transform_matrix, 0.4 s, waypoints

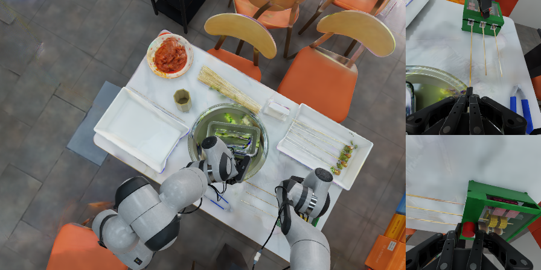R 415 -282 80, -48 -16 -86, 31 -95 0, 33. L 432 -11 51, -12 -59 -79, -98 -7 21, 2. Camera 352 144 1475, 12 8 -99, 52 -85 0
right matrix: 0.821 0.311 -0.478 0.415 0.270 -0.950 -0.155 -0.282 -0.503 -0.002 -0.865 0.080; gripper: 0.033
left matrix: 0.182 -0.976 -0.123 0.432 -0.800 -0.075 -0.595 -0.011 0.571 0.207 -0.795 0.051; gripper: 0.002

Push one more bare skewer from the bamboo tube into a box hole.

right matrix: 0.819 0.327 -0.472 0.412 0.281 -0.945 -0.167 -0.284 -0.501 0.004 -0.866 0.068
left matrix: 0.190 -0.974 -0.123 0.435 -0.801 -0.082 -0.593 -0.013 0.568 0.211 -0.795 0.045; gripper: 0.000
